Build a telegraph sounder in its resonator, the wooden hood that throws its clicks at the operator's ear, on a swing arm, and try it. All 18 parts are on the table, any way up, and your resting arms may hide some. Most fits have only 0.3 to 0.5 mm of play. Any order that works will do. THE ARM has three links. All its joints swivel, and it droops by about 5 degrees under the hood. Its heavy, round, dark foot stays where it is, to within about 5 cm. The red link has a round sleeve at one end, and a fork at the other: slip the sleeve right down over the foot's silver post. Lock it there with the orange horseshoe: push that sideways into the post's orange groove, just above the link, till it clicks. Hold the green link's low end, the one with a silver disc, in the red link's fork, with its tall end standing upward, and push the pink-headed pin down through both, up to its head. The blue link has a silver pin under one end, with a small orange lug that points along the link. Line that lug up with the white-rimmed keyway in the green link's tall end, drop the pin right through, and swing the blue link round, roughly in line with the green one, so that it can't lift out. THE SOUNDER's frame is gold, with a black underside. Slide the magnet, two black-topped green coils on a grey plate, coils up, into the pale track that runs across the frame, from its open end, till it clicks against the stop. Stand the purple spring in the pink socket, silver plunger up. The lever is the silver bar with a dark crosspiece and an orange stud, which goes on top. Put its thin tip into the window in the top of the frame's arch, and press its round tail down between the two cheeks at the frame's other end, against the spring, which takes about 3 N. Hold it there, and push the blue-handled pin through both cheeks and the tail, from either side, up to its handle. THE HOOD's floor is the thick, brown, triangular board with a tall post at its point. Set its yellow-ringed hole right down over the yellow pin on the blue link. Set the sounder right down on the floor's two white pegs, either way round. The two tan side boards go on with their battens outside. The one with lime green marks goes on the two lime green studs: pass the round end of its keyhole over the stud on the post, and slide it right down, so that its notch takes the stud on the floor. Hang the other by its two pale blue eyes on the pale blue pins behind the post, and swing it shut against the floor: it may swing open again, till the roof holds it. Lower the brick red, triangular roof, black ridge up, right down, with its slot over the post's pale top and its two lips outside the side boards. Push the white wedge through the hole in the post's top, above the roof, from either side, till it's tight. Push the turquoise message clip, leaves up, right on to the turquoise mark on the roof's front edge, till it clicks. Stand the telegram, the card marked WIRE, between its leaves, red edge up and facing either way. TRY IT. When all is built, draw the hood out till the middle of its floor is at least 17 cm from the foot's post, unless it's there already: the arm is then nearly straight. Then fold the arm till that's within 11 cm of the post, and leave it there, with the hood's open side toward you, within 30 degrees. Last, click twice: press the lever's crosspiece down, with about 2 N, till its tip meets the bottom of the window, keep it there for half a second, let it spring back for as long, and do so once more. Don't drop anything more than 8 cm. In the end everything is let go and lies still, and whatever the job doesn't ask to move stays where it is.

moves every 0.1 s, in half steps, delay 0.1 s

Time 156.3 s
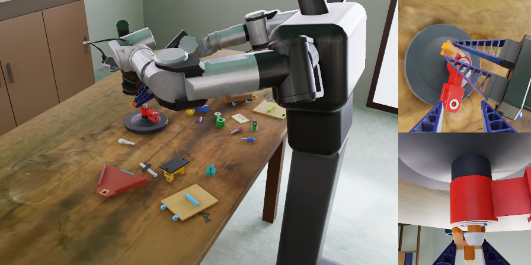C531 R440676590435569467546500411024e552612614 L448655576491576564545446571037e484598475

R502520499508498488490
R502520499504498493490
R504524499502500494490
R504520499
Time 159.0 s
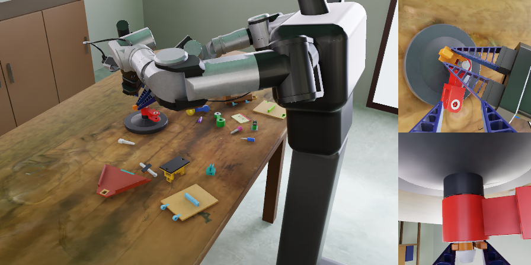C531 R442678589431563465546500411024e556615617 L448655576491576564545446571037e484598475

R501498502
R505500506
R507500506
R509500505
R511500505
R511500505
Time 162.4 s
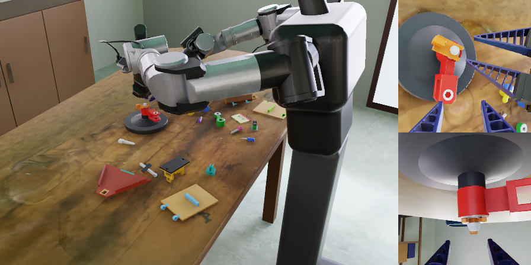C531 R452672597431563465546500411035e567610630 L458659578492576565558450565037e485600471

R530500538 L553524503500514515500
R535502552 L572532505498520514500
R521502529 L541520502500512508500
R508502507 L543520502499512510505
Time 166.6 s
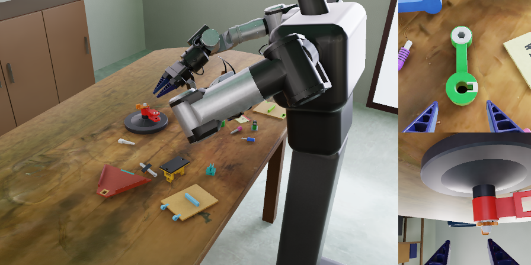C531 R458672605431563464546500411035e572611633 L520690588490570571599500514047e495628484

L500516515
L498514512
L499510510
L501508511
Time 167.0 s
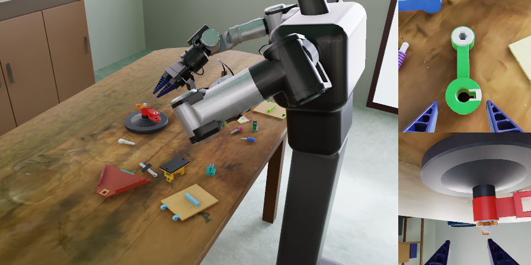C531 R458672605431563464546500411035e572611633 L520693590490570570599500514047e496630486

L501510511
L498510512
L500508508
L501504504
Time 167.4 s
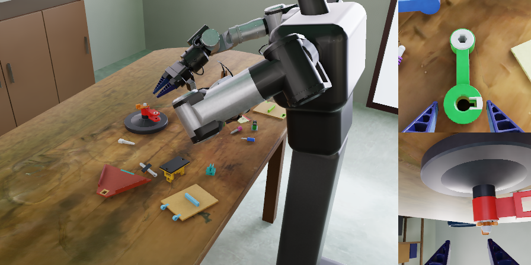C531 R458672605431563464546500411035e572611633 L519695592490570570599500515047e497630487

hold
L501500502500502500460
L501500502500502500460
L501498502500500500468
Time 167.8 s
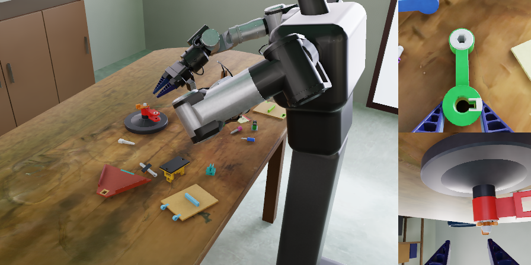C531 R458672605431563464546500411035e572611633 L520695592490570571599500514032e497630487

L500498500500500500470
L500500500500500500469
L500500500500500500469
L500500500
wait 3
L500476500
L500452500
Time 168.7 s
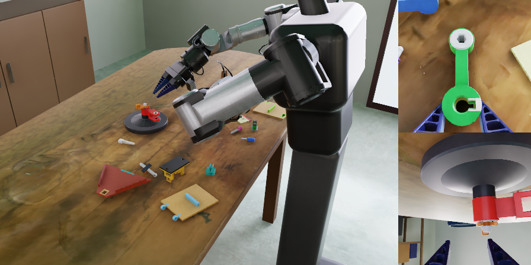C531 R458672605431563464546500411035e572611633 L520694592490571570599500514032e496629486

L475454486
L451470469502498501490
L448482466
L453484469502498501490
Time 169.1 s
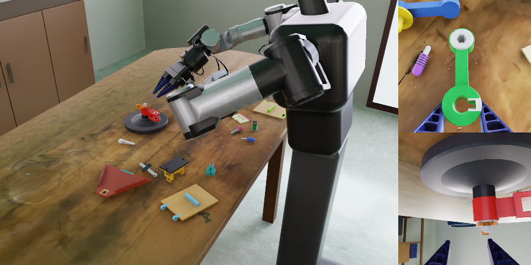C531 R458672605431563464546500411035e572611633 L512687587489571570599500515032e492624481

L448488464e491484445
L439492459500496500490e494482442
L468494476
L465494477
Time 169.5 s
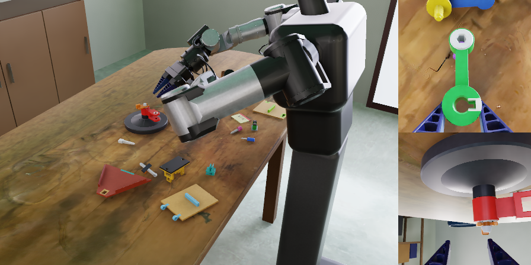C531 R458672605431563464546500411035e572611633 L502686580488571570598500517032e490619471

L456492466502498501490
L434492455501494502490
L468494476
L465494477
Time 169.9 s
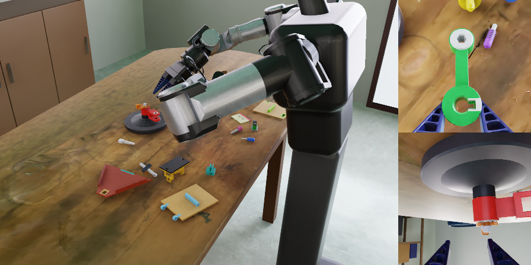C531 R458672605431563464546500411035e572611633 L493684573486570570598500519032e489614463

L453492467500498500490
L434494455499494502490
L463496477
L465496477
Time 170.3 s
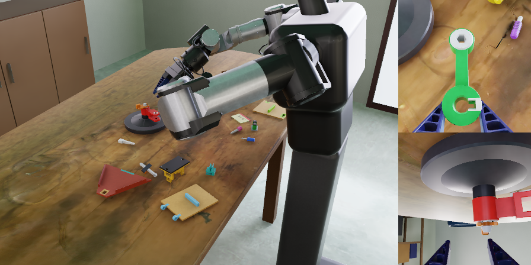C531 R458672605431563464546500411035e572611633 L484683566485570570598500521032e489608457

L462492474500498500490
L451494469
L467496478
L472498481e505494483
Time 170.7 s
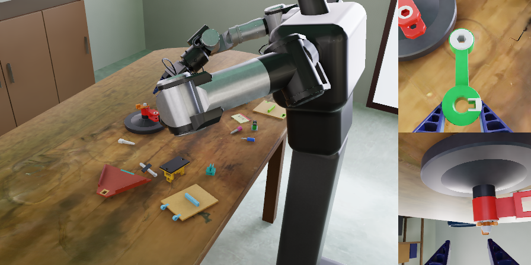C531 R458672605431563464546500411035e572611633 L477682561485570570598499522032e489604454

L476500489e503500490
L478502498
L479502500
L484502499
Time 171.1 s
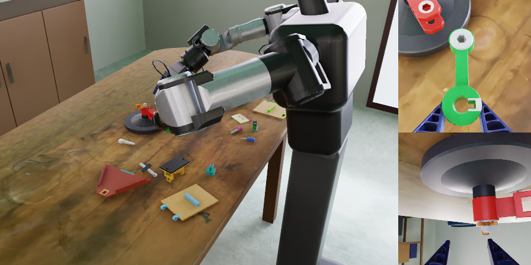C531 R458672605431563464546500411035e572611633 L473683560485570570598499522032e490603453

L485502500500498500490
L485502500
L487502502
L493500502
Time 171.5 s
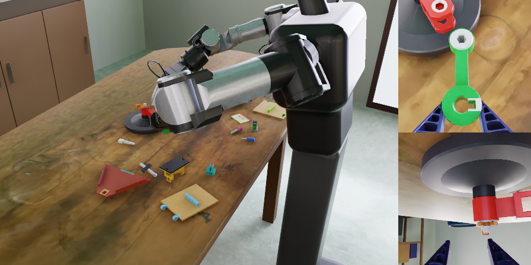C531 R458672605431563464546500411035e572611633 L470683560484570569597499523032e489603453

hold
hold
hold
L499494504
L496490505498500499490
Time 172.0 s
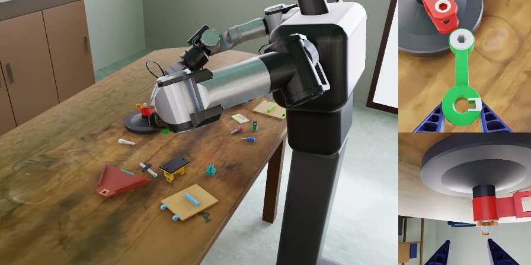C531 R458672605431563464546500411035e572611633 L470683560484570570597499523032e489602454

L492492506
L489498509
L494502507
L494500507
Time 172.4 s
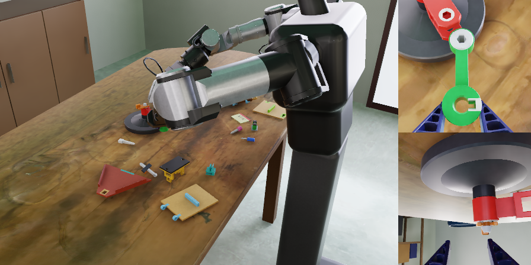C531 R458672605431563464546500411035e572611633 L468682561484571569597499523032e488601456

L491500510
L491500508
L491500508
L491500510
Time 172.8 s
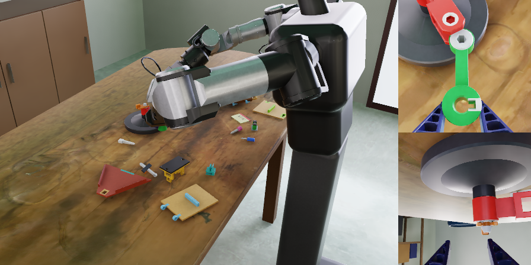C531 R458672605431563464546500411035e572611633 L467682563484571569597499523032e488601457

L493498508
L493498508
L491500510
L493500508
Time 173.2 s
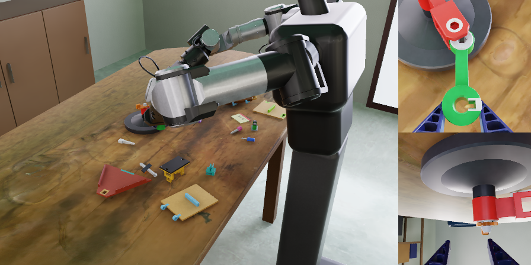C531 R458672605431563464546500411035e572611633 L465682565484571569597499523032e487601459

L491500508
L493500510
L493498508
L497498503
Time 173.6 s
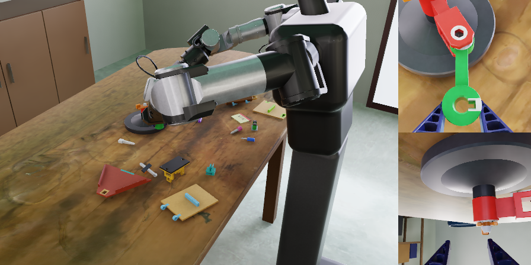C531 R458672605431563464546500411035e572611633 L464682566484571569597499523032e487602461

hold
hold
hold
L499500502500500500514
L499500502500500500513
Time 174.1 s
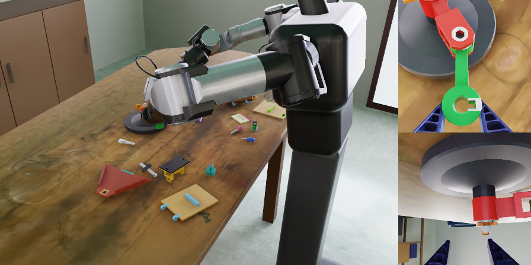C531 R458672605431563464546500411035e572611633 L464682566484571569597499523033e487601461

L500500500500500500511
hold
hold
hold
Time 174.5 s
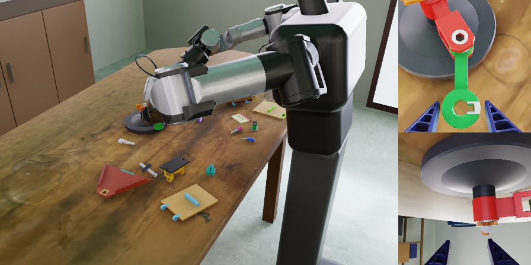C531 R458672605431563464546500411035e574609634 L464682567484571569597499523044e487601460

hold
R527504493503500497500 L503492490
R556508485507498492500 L504482480
R565508478507494492500 L504478478
R566506476507494492500 L504480472
R569510479507494490500 L506480464
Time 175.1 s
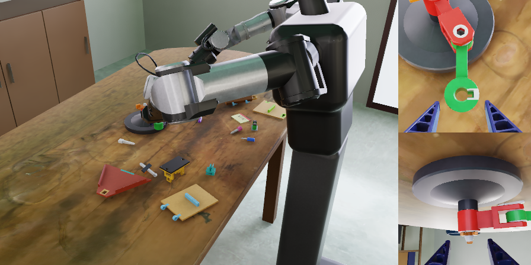C531 R470674602436569467546501411035e579603638 L465678562484571569597499523044e488598456

R563508477507494492500 L505482462
R563508477507496492500 L505492454
R569508477507494490500 L503498440
R565508478507494492500e530482511 L504504438
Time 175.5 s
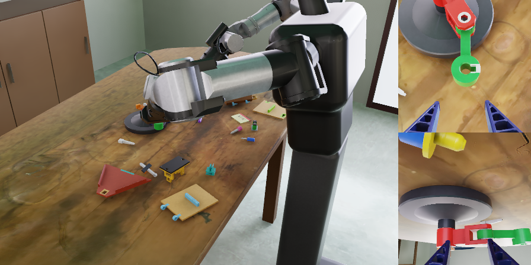C531 R484676599442575469549502413035e584595641 L465675552484571569597500523044e490593449

R565508480507496492500e533492510 L503504468
R569508477505496489500 L503502490
R565506478505494491500
R565508480505496491500
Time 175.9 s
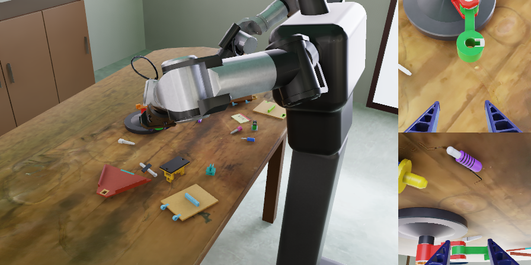C531 R497678595447580471552503414035e590592643 L465676548484571569597499523044e492591446

R570512481505496489500
R566508480505494489500
R564508481505496489500
R568510481505496489500e530504503
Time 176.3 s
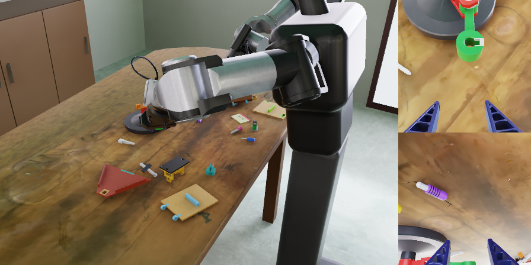C531 R511680592455585473554502416035e596590644 L465676548484571569597499523044e492591445

R566510480505496491500e530506503
R565508480505496491500
R566508480505496489500
R561508483505496491500
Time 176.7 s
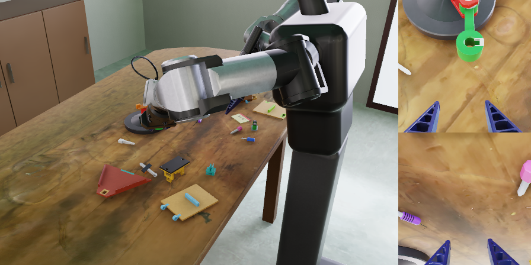C531 R525682588462589476556502417035e601590644 L465676548484571569597499523044e492591445

R539506489504498495500
R532506491504498495500
R532504491504498495500
R531504493
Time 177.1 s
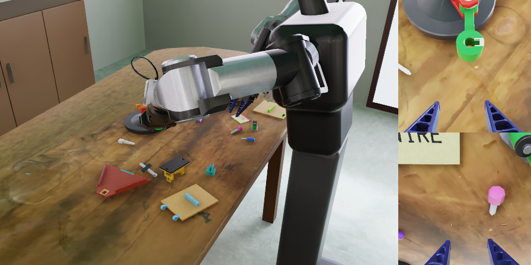C531 R533683586465591478557502418035e604589644 L465676548484571569597499523044e492591445

R527504493501498496500
R523504494
R516502494501498496500
R516504496
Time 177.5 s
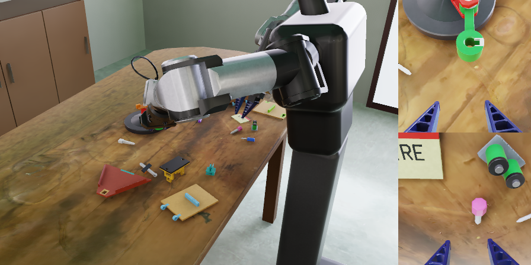C531 R537683585468592478558501419035e605589645 L465676548484571569597499523044e492591445

R514502496
R516502496501500496500
R513502498
R507500498
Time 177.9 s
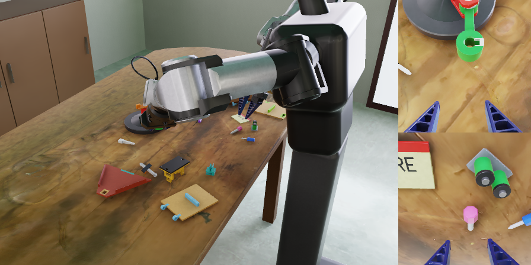C531 R540684584469593478558500419035e606589644 L465676548484571569597499523044e492591445

R502500501
hold
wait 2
R495518496
R490532493
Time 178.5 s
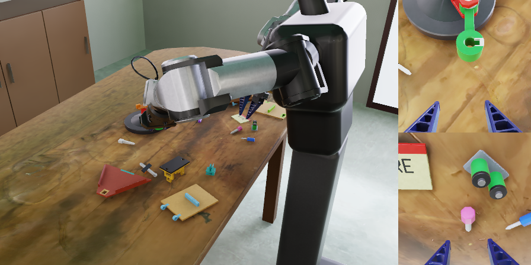C531 R539685584469593478559501419035e605590644 L465676548484571569597499523044e492591445

R494528492
R495522494
R495522494
R495520494
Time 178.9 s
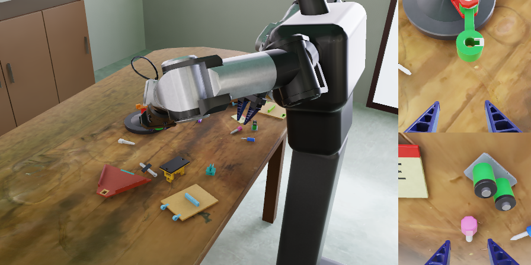C531 R538690582469593478559500419035e602594644 L465676548484571569597499523044e492591445

R497516497
R497514497
R497514497
R495514496
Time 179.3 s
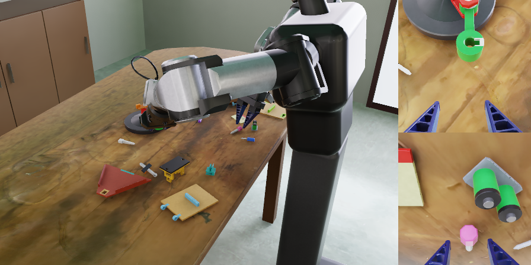C531 R537693582469593478559500419035e601597644 L465676548484571569597499523044e492591445

R497512497
R499506498
hold
R500502500502500501465
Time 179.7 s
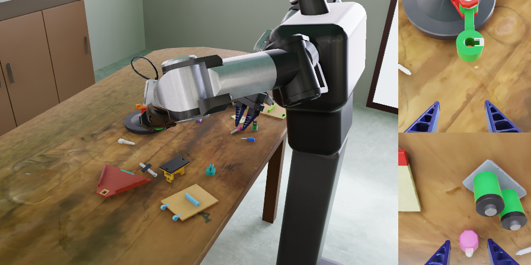C531 R537694581469593478559500419035e600598644 L465676548484571569597499523044e492591445

R500502500502500501465
R501500496500500500479
R499500498500500500486
R498500499500500500486
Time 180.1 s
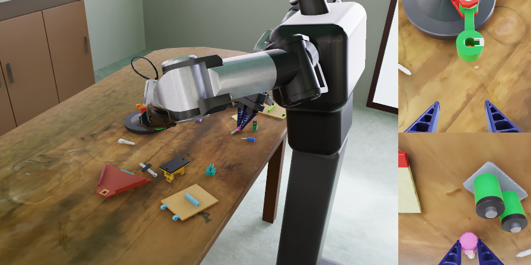C531 R537695581469593479559501419016e600598644 L465676548484571569597499523044e492591445

R500500500500500500486
R499500502
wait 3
R498476501
R498452501
R480450498504490507490
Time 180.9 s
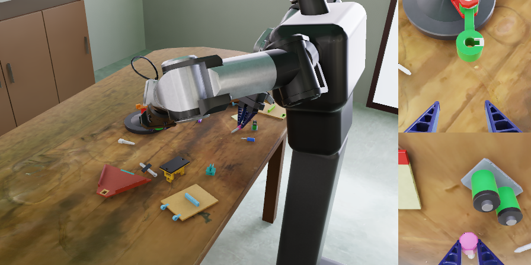C531 R537690582470593479558500419015e599596644 L465676548484571569597499523044e492591445

R465464498509480511490
R461476499512474514490
R458484500513470519490
R461488499515470519490
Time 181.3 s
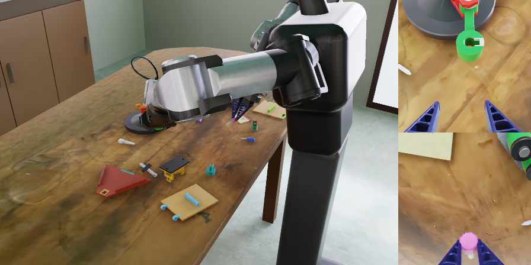C531 R529684582464591481571514431015e597593644 L465676548484571569597499523044e492591445

R463488499516472517490
R463488497516470515490
R463488499516470515490
R461486499518472516490e486510498
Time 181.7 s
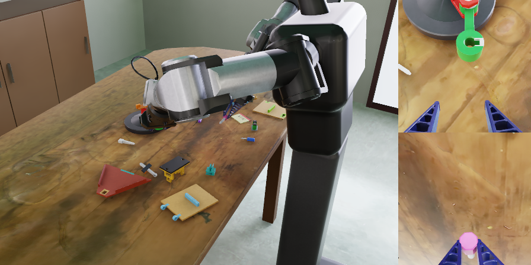C531 R522682582457589483582530451015e593593643 L465676548484571569597499523044e492591445

R463488499518472516490e487512496
R461488497518472516490
R461488499518472516490
R463488499520472516490
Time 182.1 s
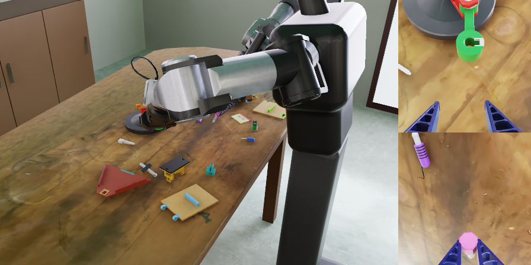C531 R514679582450585485585546475015e589594643 L465676548484571569597499523044e492591445

R463488499520474516490
R463488497521474515490
R463488499523474513490
R462488501523474513490
